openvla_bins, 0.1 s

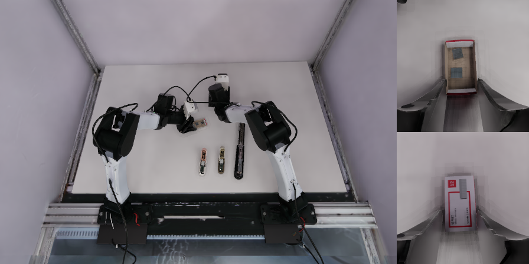R 97 -164 1158, 2 -53 85, 100 -1 -2, 38. L -23 -37 1095, 84 4 54, 27 83 -48, 35. Camera 957, -3 -49 -87

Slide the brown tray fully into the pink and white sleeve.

128 128 123 127 124 119 104 128 128 128 128 128 128 96
